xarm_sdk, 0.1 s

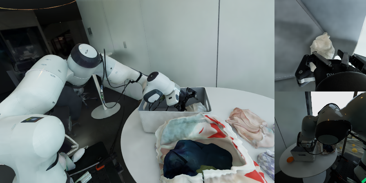R 755 132 82, 65 -14 -75, 74 -11 66, 87. Camera 188 -392 556, 36 85 -40, 87 -46 -20
arm.set_servo_cartesian([755.1, 132.4, 82.1, 138.6, 2.1, 80.0])
arm.set_gripper_position(843)

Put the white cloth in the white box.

arm.set_servo_cartesian([736.3, 129.7, 111.8, 145.3, 0.3, 78.6])
arm.set_gripper_position(850)
